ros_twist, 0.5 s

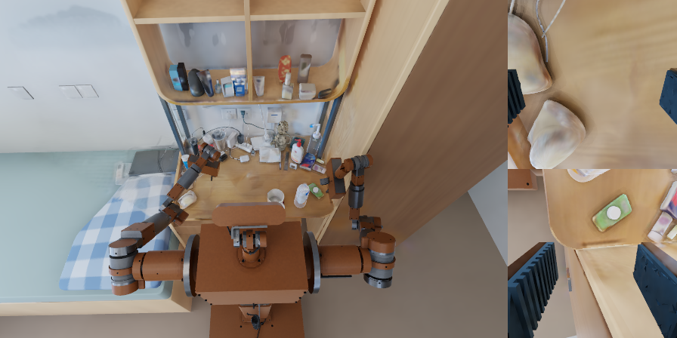R 413 -359 263, 25 0 -97, 97 -1 25, 47. L 590 264 101, 7 17 -98, -22 -96 -18, 82. Camera -191 -14 1339, 55 0 -83, -3 -100 -2

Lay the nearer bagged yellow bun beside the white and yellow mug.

right_twist: {linear: {x: 0.000, y: 0.000, z: 0.000}, angular: {x: 0.00, y: 0.00, z: 0.00}}
right_gripper: {position: 0.048}
left_twist: {linear: {x: 0.047, y: 0.164, z: -0.010}, angular: {x: 0.18, y: 0.06, z: 0.34}}
left_gripper: {position: 0.081}
